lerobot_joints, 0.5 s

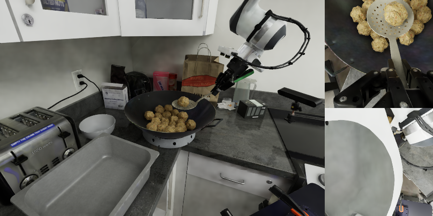R joints 2 11 -30 -122 47 121 59, 546 -148 232, 25 50 -83, 89 -46 0, 18. Camera 47 362 492, 80 -39 -46, -44 -90 1
{"j1.pos": 2.0, "j2.pos": 11.1, "j3.pos": -30.0, "j4.pos": -122.0, "j5.pos": 46.8, "j6.pos": 121.5, "j7.pos": 59.3, "grip.pos": 20}

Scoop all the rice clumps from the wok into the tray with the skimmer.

{"j1.pos": 1.9, "j2.pos": 10.0, "j3.pos": -30.5, "j4.pos": -123.7, "j5.pos": 47.1, "j6.pos": 121.8, "j7.pos": 59.4, "grip.pos": 0}
